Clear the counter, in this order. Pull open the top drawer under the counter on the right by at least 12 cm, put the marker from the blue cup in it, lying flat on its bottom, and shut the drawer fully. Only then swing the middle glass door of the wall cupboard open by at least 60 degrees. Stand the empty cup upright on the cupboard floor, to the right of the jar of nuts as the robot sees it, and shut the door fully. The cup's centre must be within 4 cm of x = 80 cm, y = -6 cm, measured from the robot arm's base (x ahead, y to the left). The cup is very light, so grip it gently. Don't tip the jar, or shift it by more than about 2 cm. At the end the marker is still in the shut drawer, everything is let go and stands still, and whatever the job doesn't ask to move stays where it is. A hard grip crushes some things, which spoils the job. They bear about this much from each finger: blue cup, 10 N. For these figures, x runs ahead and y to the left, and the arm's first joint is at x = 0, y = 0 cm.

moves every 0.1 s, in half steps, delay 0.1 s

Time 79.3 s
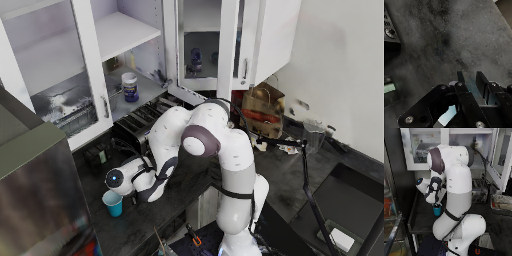C541 R435830504507587549528546416024e511688458

R423556506479482506500
R433552511479484506500
R439550514479486506500
R446548513480488505500
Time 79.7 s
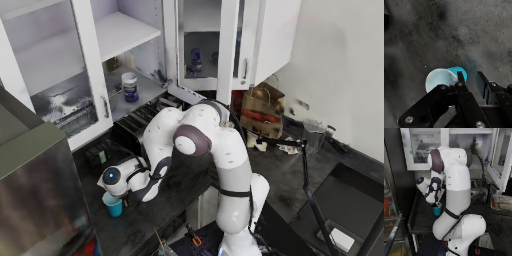C541 R423835503497591542534540415024e505693463

R453546511480490505500
R460542507483492502500
R471536508484494501500
R479532506487496501500
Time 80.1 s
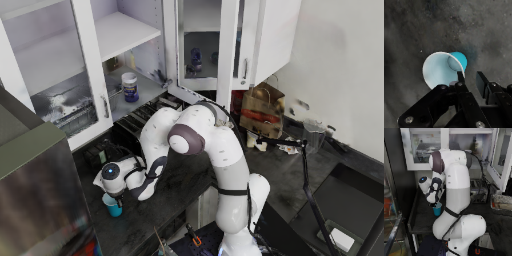C541 R416839503491593535537535414024e501697467

R483528505489496500500
R489526505489498500500
R490524507489498500500
R490524507490498498500
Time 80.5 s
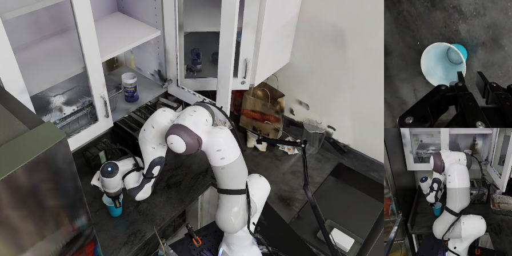C541 R412841502488594531539533414024e500699470

R493524507490498498500
R496524507490498498500
R501522507493500498500
R505518509494500497500
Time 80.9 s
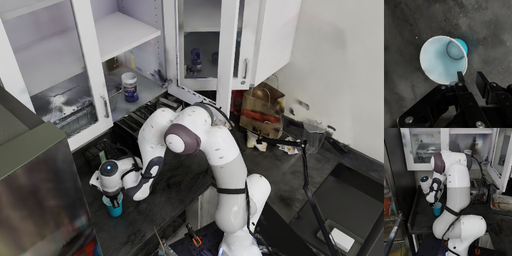C541 R409842502486595529540532414024e499701471

R510516507494502497500
R510514507494502497500
R510514507494502497500
R513514507496502496500
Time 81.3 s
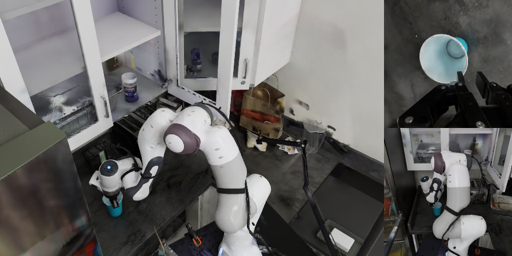C541 R409843502486595528540531414024e499701472

R510514507
R507510504
R503506503
R500502500
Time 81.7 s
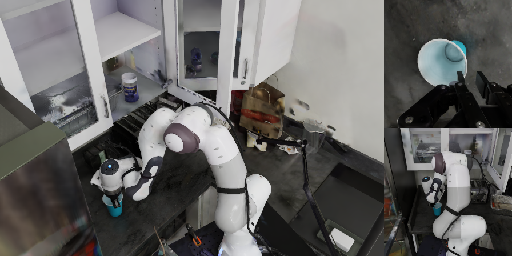C541 R411844503488596526540529413024e499702473

hold
hold
hold
R504498502
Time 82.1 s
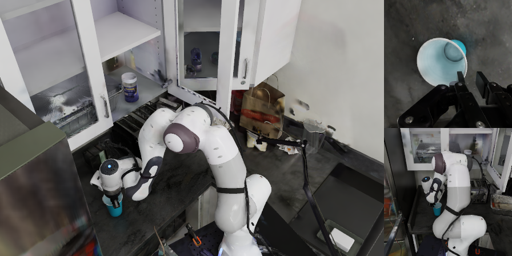C541 R410845503488596526540529413024e498702473

R504498502
R504498502
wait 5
R498512504
R498528510
R497544514
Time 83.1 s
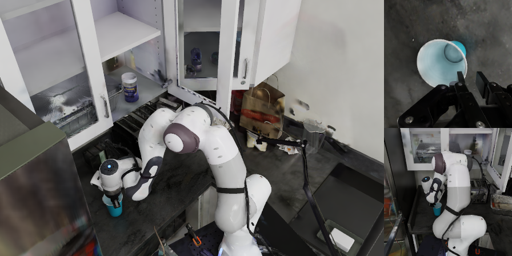C541 R411845504489596526540529413024e498703473

R494556517
R488558517
R483556514
R480552514500498506500
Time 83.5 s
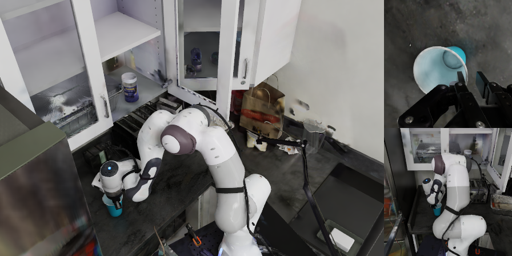C541 R412851506491596526540528413024e495706475

R481548512501498507500
R481536509501498507500
R486524505501498507500
R486516502501498507500
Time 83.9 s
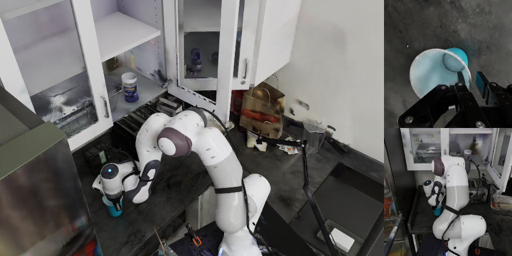C541 R411856507491596526540527413024e493709476

R487512501503500506500
R490510501
R490510501
R493510501501498504485
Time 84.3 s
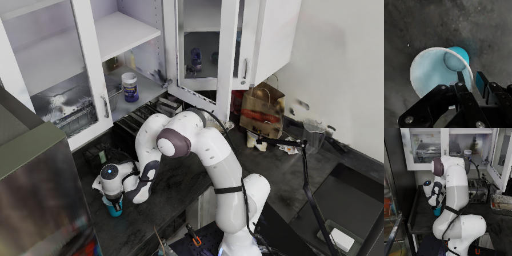C541 R410856507489596527540529413024e492710476

R496508501500498503485
R499504501499500501488
hold
R499498501507500504500
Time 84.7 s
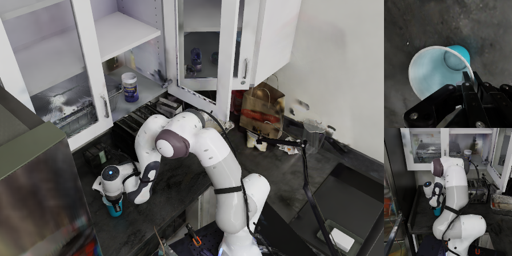C541 R409857507488596527540530413009e491711475

R500496500514500506500
R501496499520500509500
R502494496522500509500
R502492496524502511500
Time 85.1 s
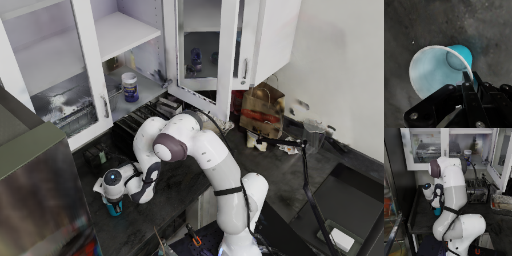C541 R409858507483592536539540417009e488711470

R501488499524502511500
R501486501518502508500
R500484503514502506500
R501470504510502505500
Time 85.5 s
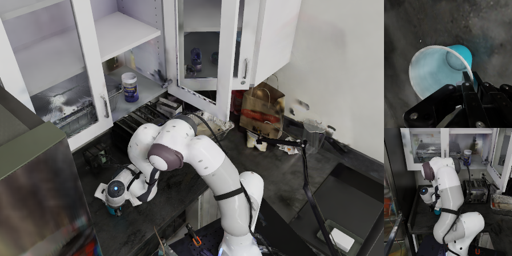C541 R409858507480588543537548420009e485711464

R504456507508502503500
R507438504508502503500
R511424503510502502500
R524408496508502500500
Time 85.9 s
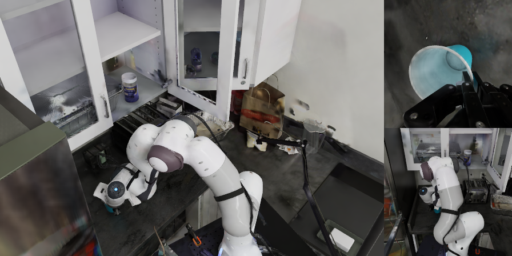C541 R406852508477586546535551422009e487708462

R534396493509502497500
R543388490507502496500
R548386487507502496500
R550400486506502495500
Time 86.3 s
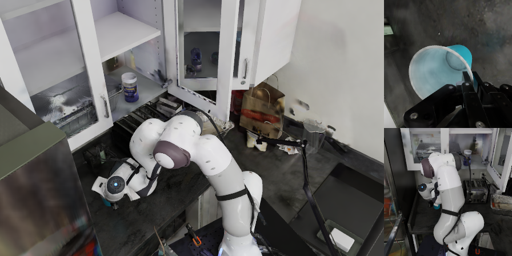C541 R407838507474584548534554423009e493700459

R550416486504502493500
R547444489503502492500
R541466491503504492500
R534482493503504492500
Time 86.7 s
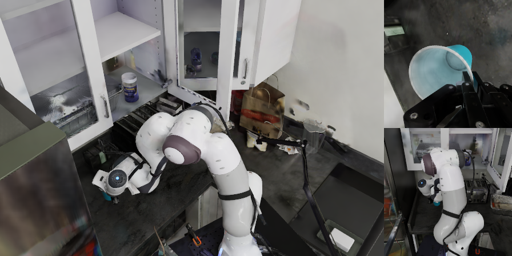C541 R409831506474583548534555424009e499695457

R530490494502502490500
R527492494502502493500
R524490494502502493500
R520488495502502493500
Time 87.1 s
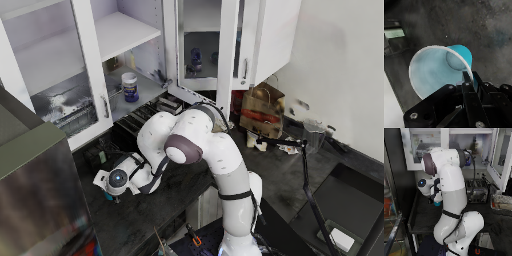C541 R411831506476584549535555424009e500694456

R513488496
R507492499
R503496500
hold
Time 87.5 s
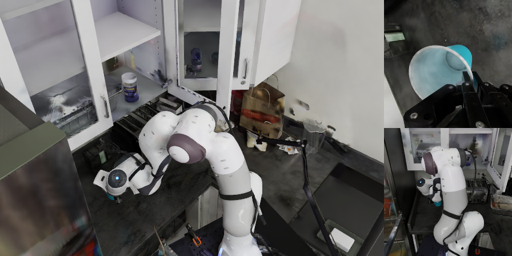C541 R413829505478584550535554424009e502692456

R499504501
R497504503
R497504503
R497504503
R497504503
R497504503
R496504501
R496504501
R494504500
R494504500
R505488509
R516474517
R534448531499498501500
